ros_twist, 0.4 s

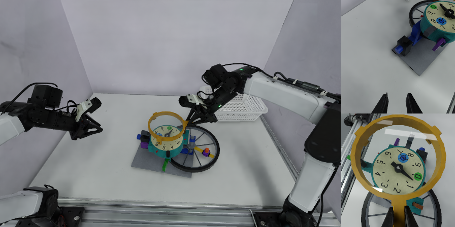R 269 -65 237, -11 67 -74, 98 20 4, 14. L 248 282 213, 44 -60 -67, -81 -59 0, 18. Camera -174 11 666, 75 0 -66, 2 -100 2

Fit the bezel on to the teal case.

right_twist: {linear: {x: 0.000, y: 0.001, z: -0.026}, angular: {x: 0.00, y: 0.00, z: 0.00}}
right_gripper: {position: 0.000}
left_twist: {linear: {x: -0.003, y: -0.001, z: 0.003}, angular: {x: -0.01, y: 0.00, z: 0.01}}
left_gripper: {position: 0.019}
